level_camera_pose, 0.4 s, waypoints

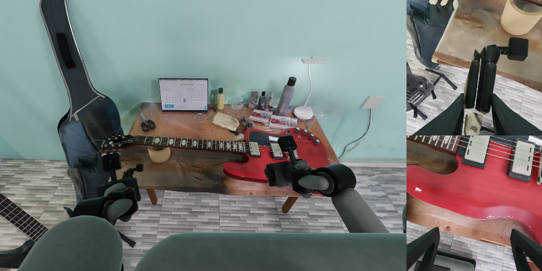R 246 562 381, -12 77 63, 98 0 19, 72. L -241 557 319, -19 72 67, 96 -1 28, 28. Base. Camera 714, 0 72 69, 100 0 0
R562641345488577563598500519072 L440639330481572567596499528028 B500500500

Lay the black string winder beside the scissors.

L440639330481572567596499528022 B520498500
